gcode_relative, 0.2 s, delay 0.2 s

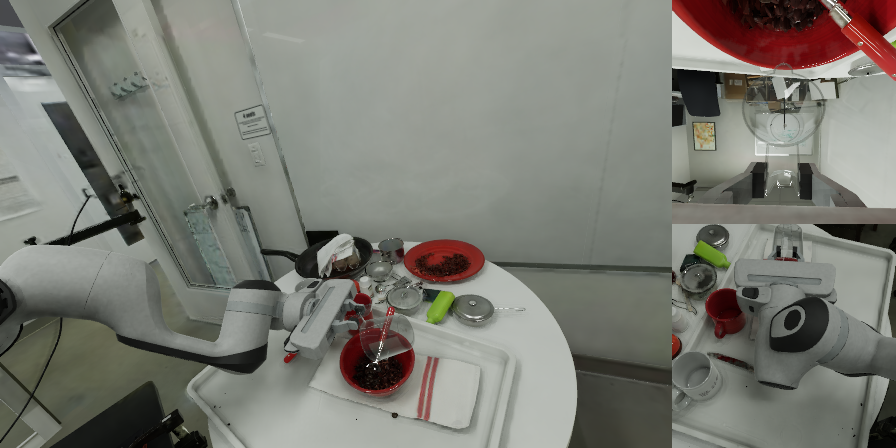R 672 -462 183, 0 -100 8, 100 0 0, 25. Camera 301 -678 568, 80 46 -38, 40 -89 -22

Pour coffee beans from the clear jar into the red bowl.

G91 G1 X0.3 Y-8.9 Z3.5 A4.7 B0.1 C0.0 S18.1
